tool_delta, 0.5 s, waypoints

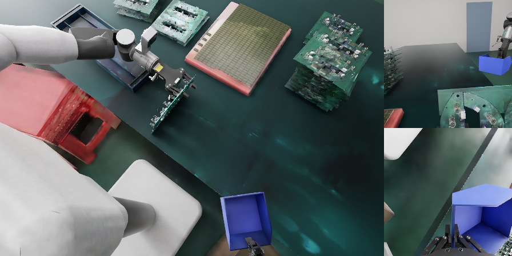R 150 624 -76, -9 75 66, -9 -66 74, 4. L -11 610 376, 80 17 -57, -58 2 -81, 38. Camera 701, 0 93 37, 100 0 0

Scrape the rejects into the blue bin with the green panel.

R500500500500500500496 L530499498500499500462
